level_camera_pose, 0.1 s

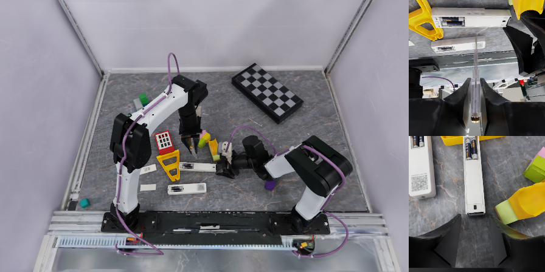R 31 928 375, -89 44 12, 13 1 99, 43. L -61 804 397, 11 94 -33, 99 -11 2, 13. Camera 953, -2 87 49, 100 3 0
R508732344411544512513501599043 L485701349511594467599489502013

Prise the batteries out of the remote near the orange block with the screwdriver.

R509733343411546507509501600043 L481701348511592461599488501000
